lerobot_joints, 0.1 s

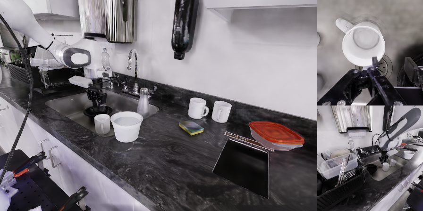R joints 84 43 -62 -123 53 134 -14, 517 215 133, 4 -2 -100, -2 100 -2, 46. Camera 31 -470 490, 79 48 -38, 55 -83 8
{"j1.pos": 84.3, "j2.pos": 43.0, "j3.pos": -62.0, "j4.pos": -122.7, "j5.pos": 53.5, "j6.pos": 133.7, "j7.pos": -13.5, "grip.pos": 52}

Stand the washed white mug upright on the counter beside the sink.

{"j1.pos": 85.9, "j2.pos": 41.9, "j3.pos": -63.6, "j4.pos": -123.9, "j5.pos": 51.8, "j6.pos": 132.0, "j7.pos": -11.3, "grip.pos": 52}
